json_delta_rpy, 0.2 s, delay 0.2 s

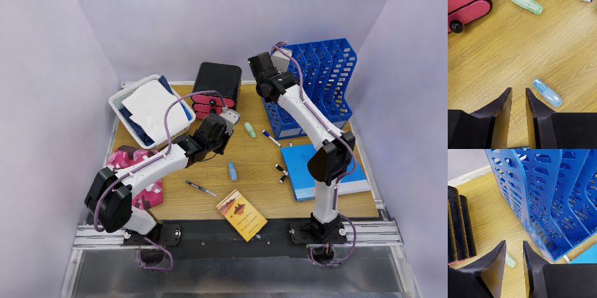R 480 -143 273, 77 -33 -54, -39 -92 0, 20. L 306 39 172, 64 -44 -63, -59 -81 -4, 17. Camera -170 42 962, 49 0 -87, -1 -100 0

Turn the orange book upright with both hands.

{"left": {"position": {"x": -18.1, "y": -1.9, "z": 1.5}, "rotation": {"roll": 0.5, "pitch": 0.6, "yaw": -2.9}, "grip": 0.18}}
